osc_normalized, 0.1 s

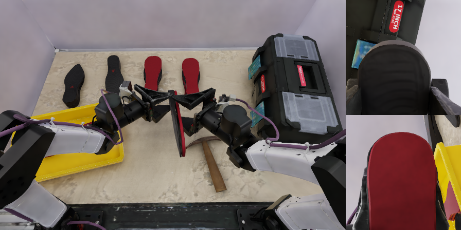R 316 -26 172, 72 67 -18, -22 -2 -98, 90. L 349 6 163, 63 -76 -14, 23 1 97, 51. Camera 0 -7 694, 49 -1 -87, -1 -100 0

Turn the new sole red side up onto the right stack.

[0.000, 0.000, 0.000, 0.000, 0.000, 0.000, -1.00, -0.001, 0.001, -0.004, -0.006, 0.010, -0.003, 0.73]
